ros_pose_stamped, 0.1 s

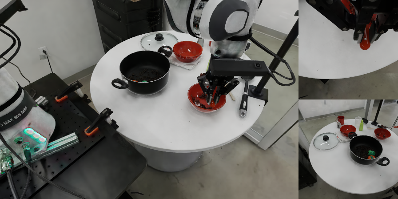R 477 -340 166, -22 -13 -97, 65 -76 -5, 16. Camera 65 -463 625, 45 47 -76, 69 -72 -4
pose: {position: {x: 0.4768, y: -0.3398, z: 0.1660}, orientation: {x: 0.928, y: 0.348, z: -0.128, w: 0.022}}
gripper: {position: 0.0163}

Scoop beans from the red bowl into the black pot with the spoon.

pose: {position: {x: 0.4738, y: -0.3358, z: 0.1721}, orientation: {x: 0.928, y: 0.353, z: -0.119, w: 0.014}}
gripper: {position: 0.0000}
